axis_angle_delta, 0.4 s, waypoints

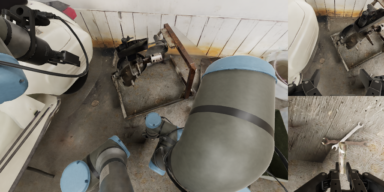R 238 8 72, -6 -1 -100, 13 -99 0, 18. L 372 340 617, 49 2 -87, 0 -100 -2, 88. Camera 73 0 939, 49 10 -87, 11 -99 -5

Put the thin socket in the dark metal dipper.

right position: 10.6 -10.1 4.4; rotation: 0.03 0.21 -0.98 13.4; gripper: 0.0
